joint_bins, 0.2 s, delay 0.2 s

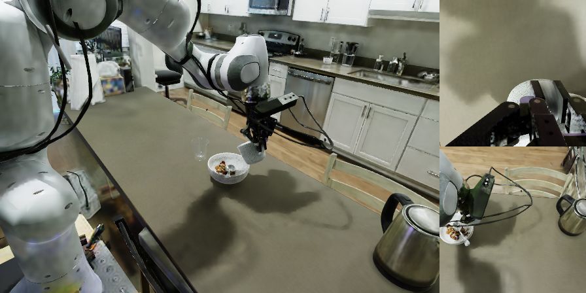R joints 6 10 -12 -116 -8 133 -75, 615 -79 203, 12 -16 -98, -96 24 -16, 15. Camera -13 -503 617, 62 61 -49, 71 -70 3

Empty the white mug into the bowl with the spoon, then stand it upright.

127 128 128 128 129 128 126 0
